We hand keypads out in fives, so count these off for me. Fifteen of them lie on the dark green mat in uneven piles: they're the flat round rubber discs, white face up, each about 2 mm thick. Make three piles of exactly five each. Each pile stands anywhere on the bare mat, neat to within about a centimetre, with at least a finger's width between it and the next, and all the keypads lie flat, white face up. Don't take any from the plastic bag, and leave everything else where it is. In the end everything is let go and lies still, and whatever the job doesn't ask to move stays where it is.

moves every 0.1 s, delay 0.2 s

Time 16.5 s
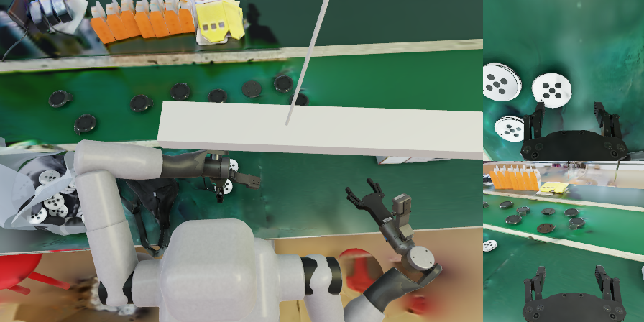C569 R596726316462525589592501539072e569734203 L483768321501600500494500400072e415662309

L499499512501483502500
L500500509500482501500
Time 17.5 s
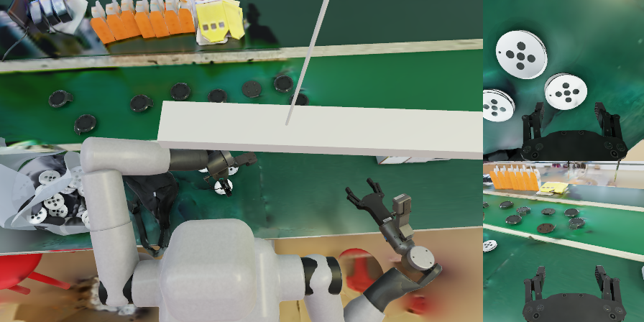C569 R596726316462525589592501539072e569734203 L484771326500600500553500415072e422657309

L500508502500498500500e497512504
L499506500e495512504
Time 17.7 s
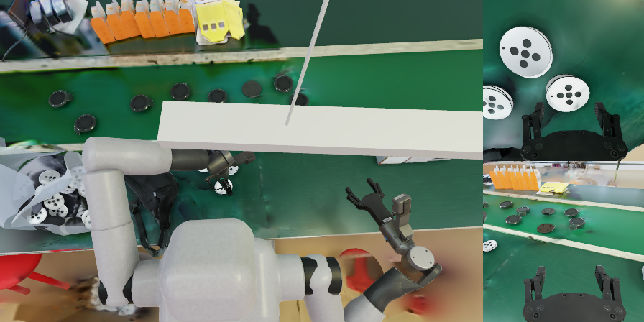C569 R596726316462525589592501539072e569734203 L484771326500600500557500418072e423657309

L501503499
hold
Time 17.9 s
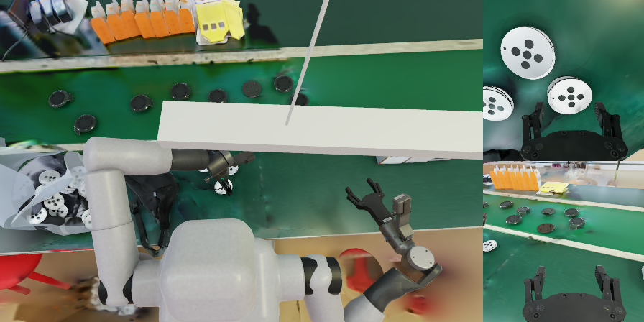C569 R596726316462525589592501539072e569734203 L483773327500600500557500418072e422659310

hold
hold
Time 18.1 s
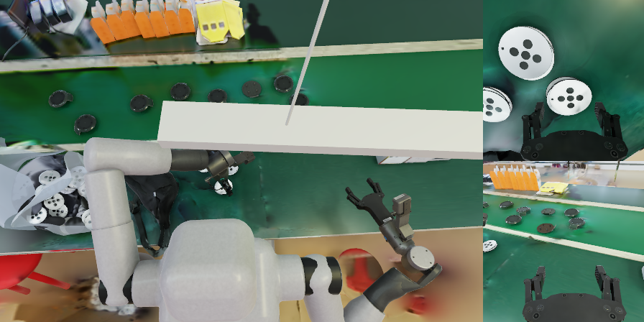C569 R596726316462525589592501539072e569734203 L484773326500600500557500418072e422660310

L500503501
L500506502
L500507501
L500508499
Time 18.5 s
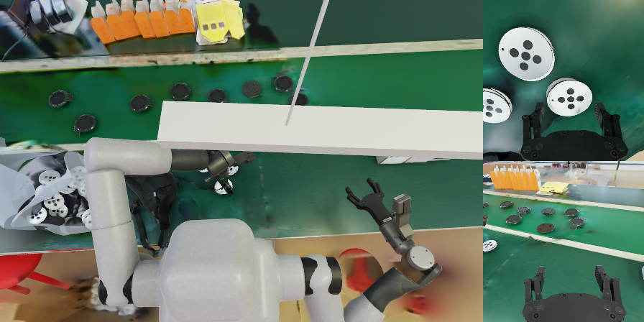C569 R596726316462525589592501539072e569734203 L484774327500600500557500418072e422660310

L500508499e497513503
L500509499e496514503
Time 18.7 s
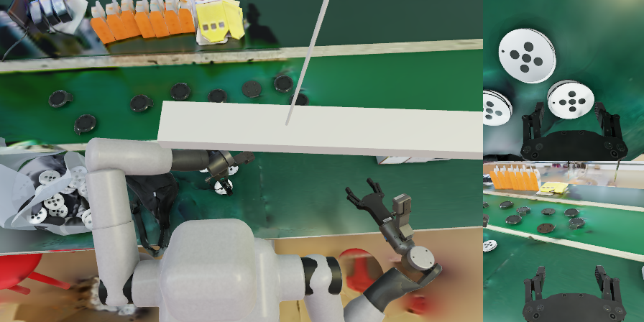C569 R596726316462525589592501539072e569734203 L484776327500600500557500418072e422662311

L501508499
L500505499
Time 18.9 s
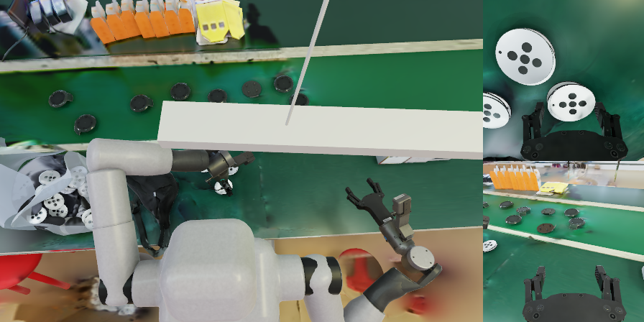C569 R596726316462525589592501539072e569734203 L483777327500600500557500418072e421664311

L500502500
hold
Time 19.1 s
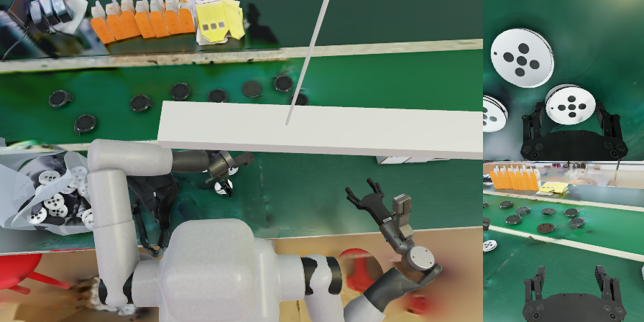C569 R596726316462525589592501539072e569734203 L484778327500600500557500418072e421665311

hold
hold
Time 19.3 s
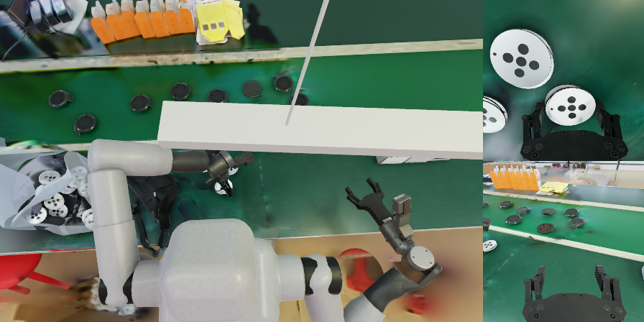C569 R596726316462525589592501539072e569734203 L484779327500600500557500418072e421665311

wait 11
L500501500
hold
hold
hold
hold
hold
hold
hold
hold
hold
L500500500500500500483
L500500500500500500483
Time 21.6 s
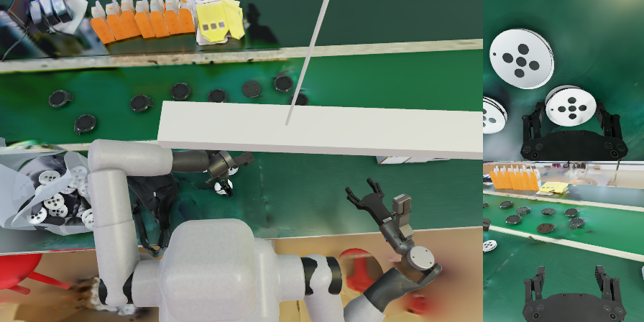C569 R596726316462525589592501539072e569734203 L484779327500600500557500418072e421666311

L500500500500500500488
L501500498500500500494
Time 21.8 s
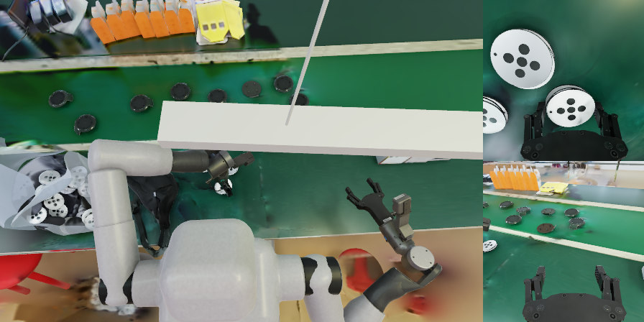C569 R596726316462525589592501539072e569734203 L483779327500600500557500418065e421666311

L501500498500500500494
L501500499500500500494
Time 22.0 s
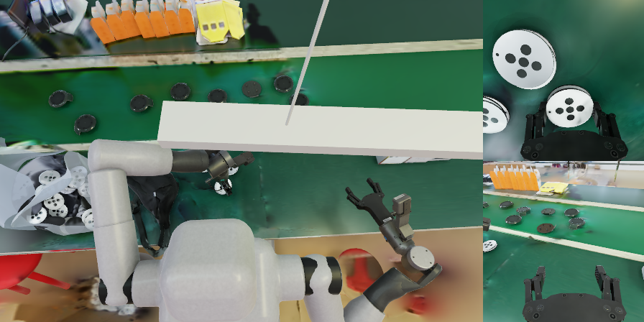C569 R596726316462525589592501539072e569734203 L483779327500600500558501418062e421666311

L500496498500500500504
L500492497
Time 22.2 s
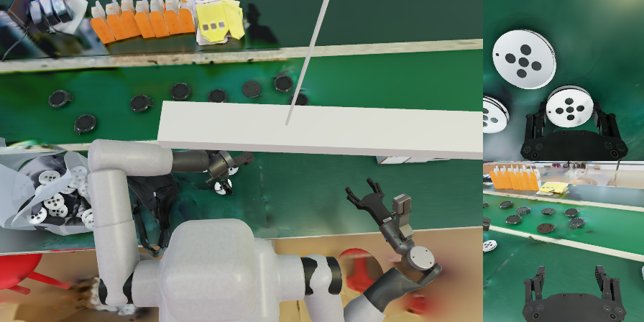C569 R596726316462525589592501539072e569734203 L484779327500600501558501418062e421665311

L498492490
L496494484
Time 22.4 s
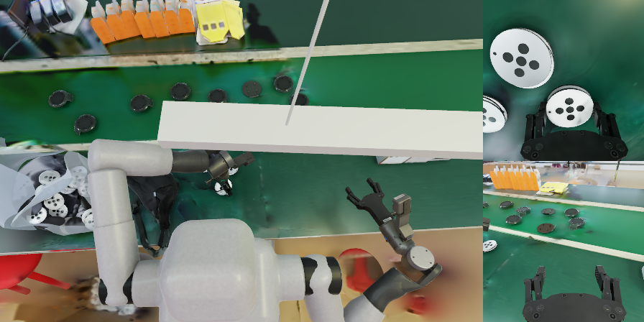C569 R596726316462525589592501539072e569734203 L484778326500600500558500418062e421665311

L497497484
L497498489e493503500
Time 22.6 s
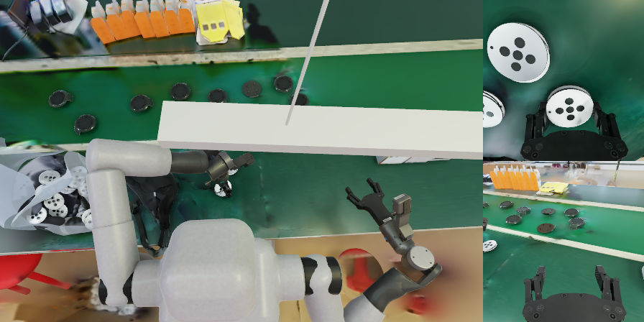C569 R596726316462525589592501539072e569734203 L483777324500600500558500419062e420664311

L498498496e494504500
L500499497
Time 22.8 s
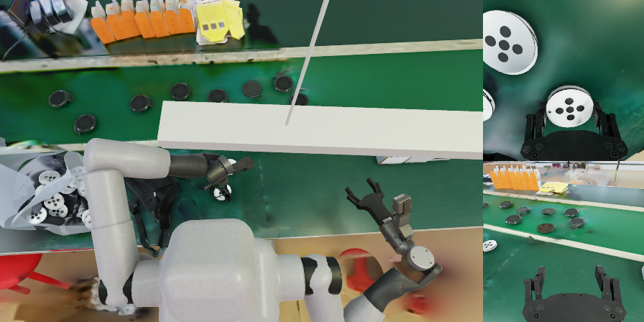C569 R596726316462525589592501539072e569734203 L482776321499600501558501418062e419663310

hold
hold
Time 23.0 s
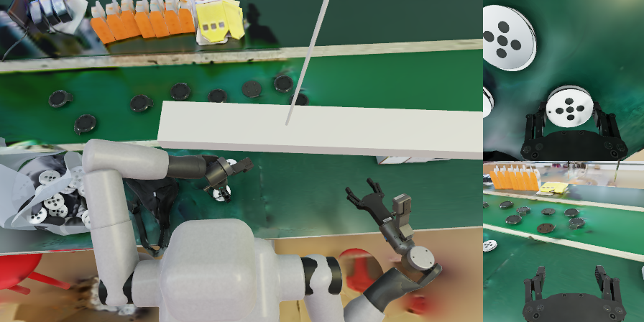C569 R596726316462525589592501539072e569734203 L482776320500600500558501418062e418664310

L500502500
L500505500
L500506500
L500505501
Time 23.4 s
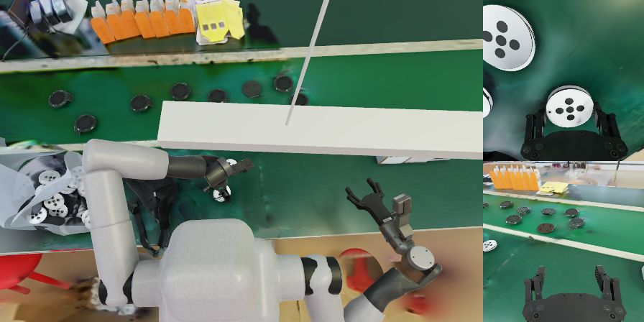C569 R596726316462525589592501539072e569734203 L483777320500600500558500418062e418664311

L500503501500500500514
L500502501500500500511e498505501
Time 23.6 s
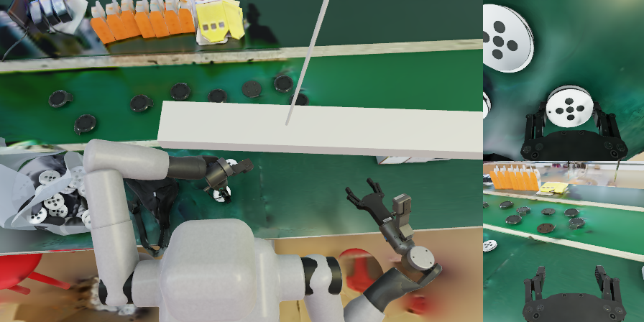C569 R596726316462525589592501539072e569734203 L483778320500600500558500418062e418665311

L500501501500500500509
hold
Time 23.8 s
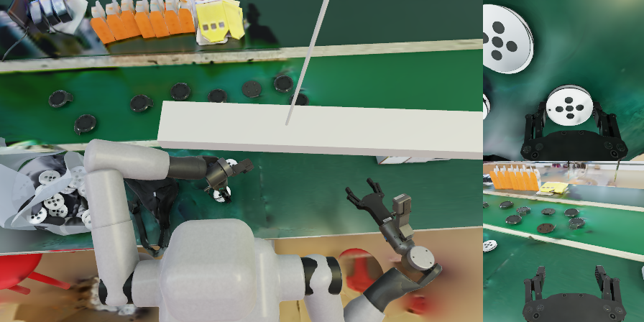C569 R596726316462525589592501539072e569734203 L483779320500600500558500418070e418666311

hold
hold
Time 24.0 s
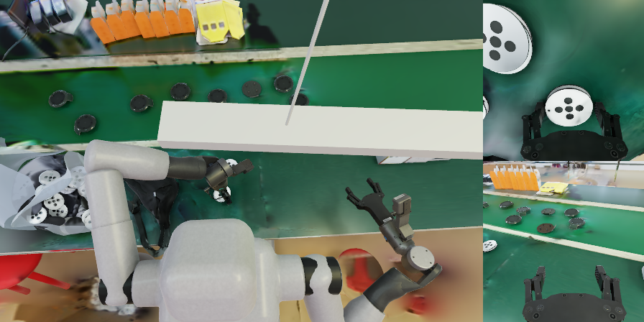C569 R596726316462525589592501539072e569734203 L483779319500600500558500418072e418666311

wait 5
L500494500
L500488500
L502478505
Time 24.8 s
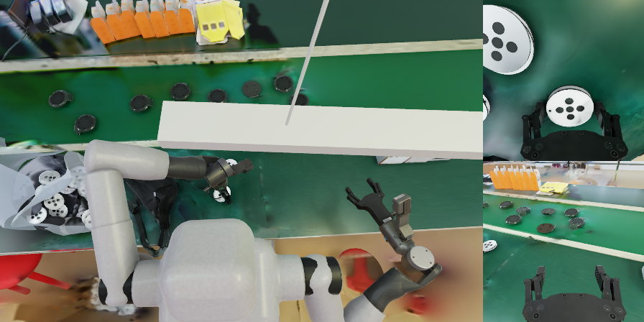C569 R596726316462525589592501539072e569734203 L482778320500600500558500418072e418666311

L503472509
L509476527
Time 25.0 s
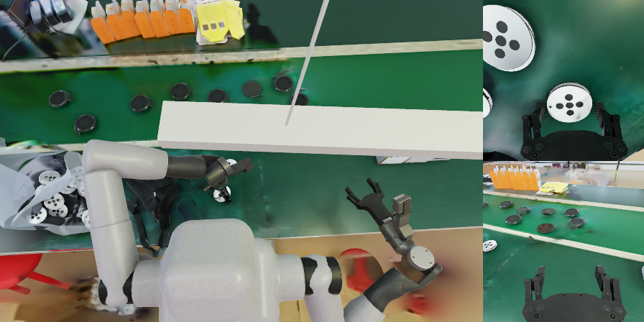C569 R596726316462525589592501539072e569734203 L482775320499600500558500418072e417664310

L514483542
L517493550
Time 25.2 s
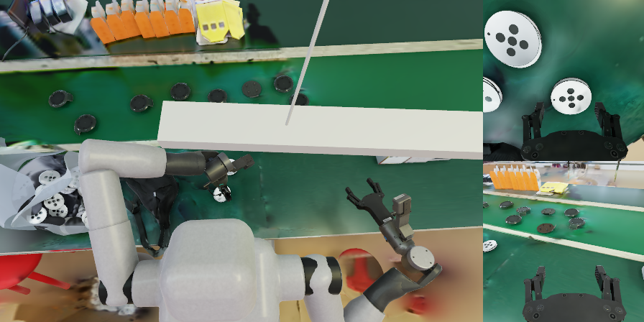C569 R596726316462525589592501539072e569734203 L483769324499600500557500418072e418662310

L518500550
L515508539e524516506
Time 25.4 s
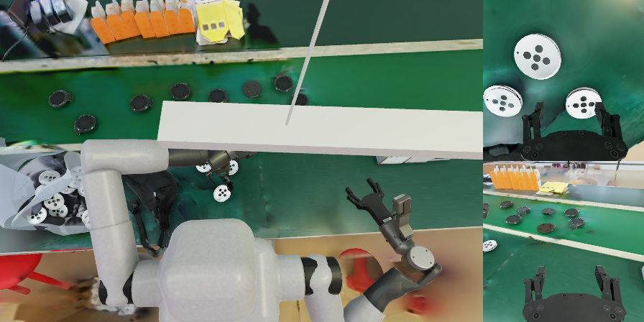C569 R596726316462525589592501539072e569734203 L486767335499600501557501418072e421664311

L512513529e523513504
L505514514
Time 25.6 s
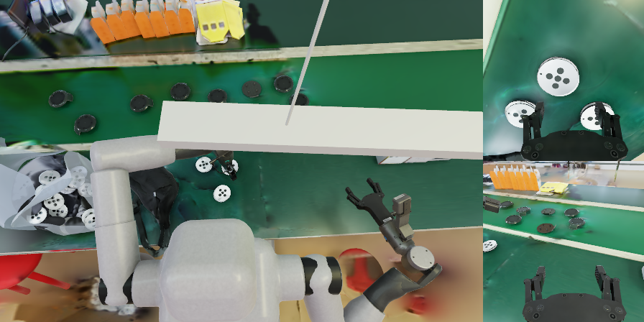C569 R596726316462525589592501539072e569734203 L488768342500600501557501418072e424666312

L501514504
L501509498
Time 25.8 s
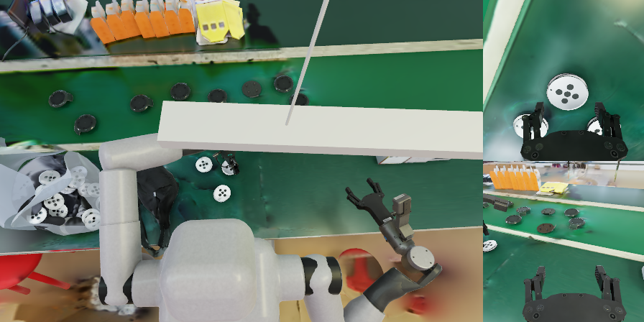C569 R596726316462525589592501539072e569734203 L490771348500600501558501418072e428669313

L500504498e504498500
Le504496499
